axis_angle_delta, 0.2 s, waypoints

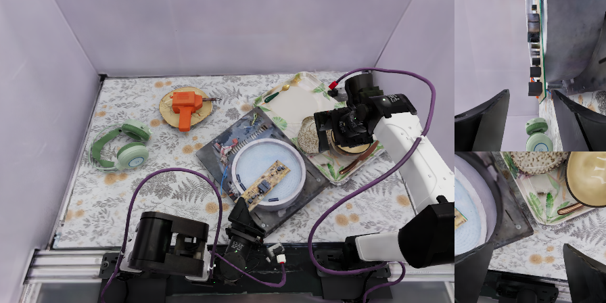R 289 -267 180, 41 6 -91, 15 -99 0, 84. L 141 -3 96, 91 -42 -4, -6 -3 -100, 52. Camera -127 25 847, 51 2 -86, 0 -100 -2

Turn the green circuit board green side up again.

right position: 0.0 0.0 0.0; gripper: 8.4
left position: 0.4 -0.7 -0.5; rotation: 0.49 0.26 -0.83 1.9; gripper: 5.2
